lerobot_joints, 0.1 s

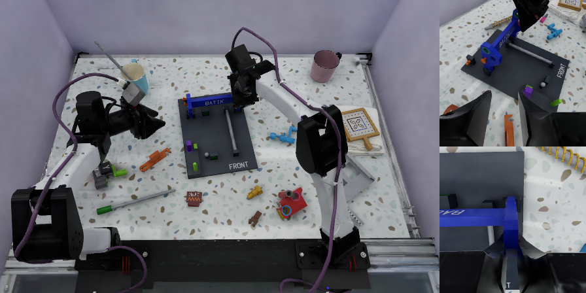R joints 29 129 114 -47 10 18, 464 -62 84, 48 8 -87, 15 -99 -1, 12. L joints 1 77 42 9 53 15, 351 183 175, 56 -79 -26, -79 -60 10, 37. Camera -168 10 949, 48 0 -88, -1 -100 0
{"right_j1.pos": 29.3, "right_j2.pos": 128.6, "right_j3.pos": 114.1, "right_j4.pos": -47.3, "right_j5.pos": 9.7, "right_j6.pos": 18.1, "right_grip.pos": 14, "left_j1.pos": 1.3, "left_j2.pos": 76.9, "left_j3.pos": 42.4, "left_j4.pos": 9.4, "left_j5.pos": 53.3, "left_j6.pos": 14.5, "left_grip.pos": 43}

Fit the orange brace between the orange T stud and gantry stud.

{"right_j1.pos": 29.3, "right_j2.pos": 128.6, "right_j3.pos": 114.1, "right_j4.pos": -47.3, "right_j5.pos": 9.7, "right_j6.pos": 18.1, "right_grip.pos": 0, "left_j1.pos": -2.6, "left_j2.pos": 78.9, "left_j3.pos": 48.2, "left_j4.pos": -8.7, "left_j5.pos": 40.5, "left_j6.pos": 22.6, "left_grip.pos": 43}
